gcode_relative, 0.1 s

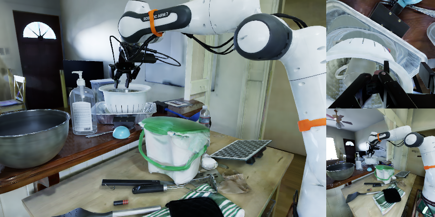R 757 55 359, 32 1 -95, 16 98 7, 50. Camera 7 617 518, 64 -72 -27, -74 -67 2

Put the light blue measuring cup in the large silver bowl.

G91 G1 X-4.1 Y5.0 Z-4.6 A-0.1 B1.1 C-3.8 S50.3
